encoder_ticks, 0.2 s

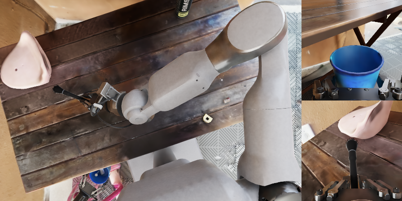R joints -145 -73 88 114 120 11 31, 405 219 56, 39 72 -58, 72 -63 -29, 15. L joints 128 -66 -60 -100 -25 -35 68, 96 271 -101, 54 -75 -39, -81 -58 0, 74. Camera 239 -29 800, 9 -1 -100, -33 -94 -2
397,1213,3055,3345,3413,2168,2395,15,3499,1295,1363,912,1766,1653,2825,74

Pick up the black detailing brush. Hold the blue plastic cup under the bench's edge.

390,1188,3040,3310,3450,2285,2535,0,3499,1295,1363,912,1766,1653,2825,32
